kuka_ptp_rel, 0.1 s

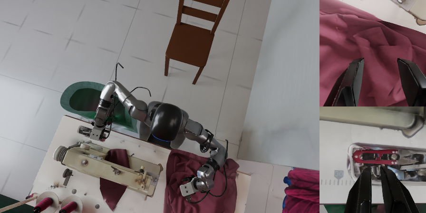R joints 38 -64 -26 -18 59 37 8, 158 -355 28, 52 -7 -85, 6 -99 12, 10. L joints -34 71 -3 -23 -12 71 -72, 269 193 113, 29 -43 -86, -82 -57 1, 40. Camera 146 16 1201, -22 -7 -97, -30 95 0

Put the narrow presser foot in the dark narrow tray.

R: PTP_REL {A1 -0.50, A2 0.14, A3 0.26, A4 0.31, A5 0.35, A6 0.33, A7 -0.73}
R: GRIP(0.0)
L: GRIP(40.4)
